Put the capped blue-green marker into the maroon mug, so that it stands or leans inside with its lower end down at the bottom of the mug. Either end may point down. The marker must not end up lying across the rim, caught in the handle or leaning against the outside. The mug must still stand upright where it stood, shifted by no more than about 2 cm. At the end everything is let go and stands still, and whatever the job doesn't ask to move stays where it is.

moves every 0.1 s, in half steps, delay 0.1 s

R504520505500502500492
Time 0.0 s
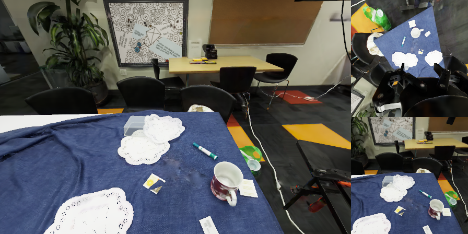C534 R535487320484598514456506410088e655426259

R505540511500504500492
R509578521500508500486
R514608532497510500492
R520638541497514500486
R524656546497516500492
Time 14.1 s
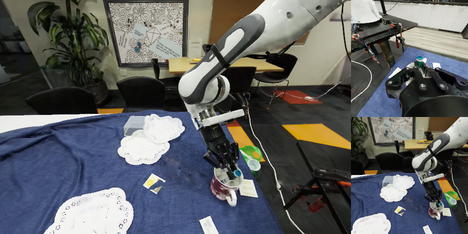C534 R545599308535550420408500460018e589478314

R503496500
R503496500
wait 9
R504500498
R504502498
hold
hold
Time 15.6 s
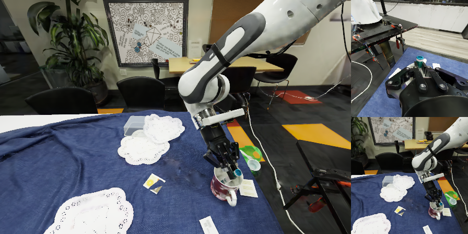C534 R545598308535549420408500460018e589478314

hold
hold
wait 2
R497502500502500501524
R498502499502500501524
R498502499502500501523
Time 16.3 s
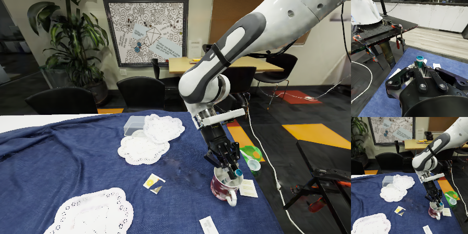C534 R546598308535549420408500460022e589478314

R498502499502500501515
R497504500502500501507
R497504500
hold
hold
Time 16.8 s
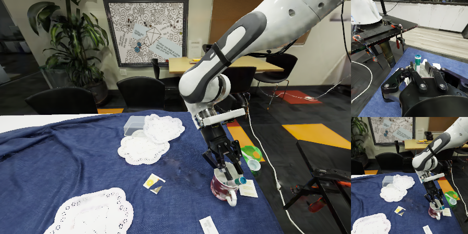C534 R546598308535550420408500460042e589477314

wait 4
R496490509
R491482520
R483462542
R473442562
R467422582497500498540
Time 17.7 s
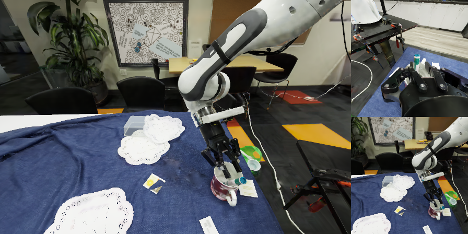C534 R544596310534551421408500460042e590477314

R461410597497500498540
R462416595497500498540
R465428591497500498534
R472454571495500497525
R478474555496500495516
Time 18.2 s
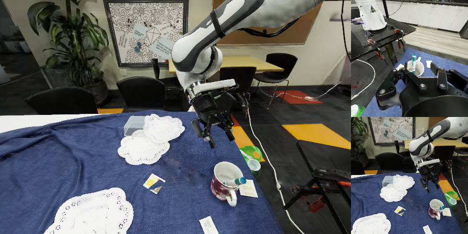C534 R538579324534552422408499460076e591478316

R487496535495500494507
R494506523493500495500
R497510515495500497500
R499508512495500497500
R500504510
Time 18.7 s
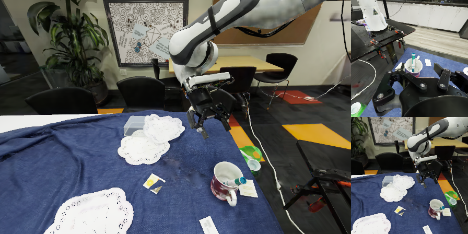C534 R535576329534552421408499460088e591482317

R502502511
R499504512
R496502512
R493498510
R494496505
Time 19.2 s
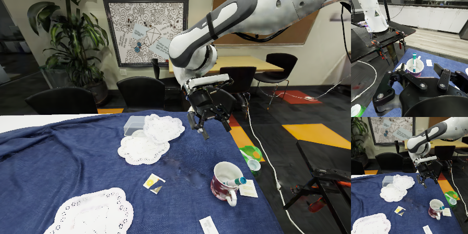C534 R536577330535549420408500460088e590486319

R494494501
R497496498
R498498496
R502500497
hold
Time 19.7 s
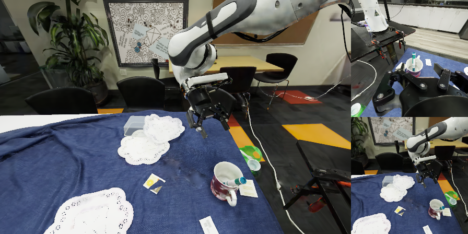C534 R535577330535550420408500460088e590487319

hold
hold
hold
R502500497
R502500497
R502500497
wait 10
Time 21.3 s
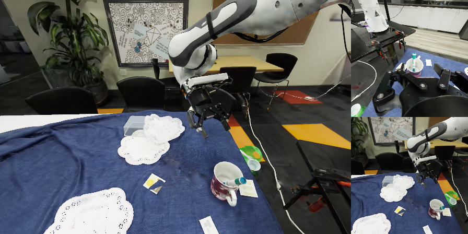C534 R536577330535549420408500460088e590486319

hold
hold
hold
hold
hold
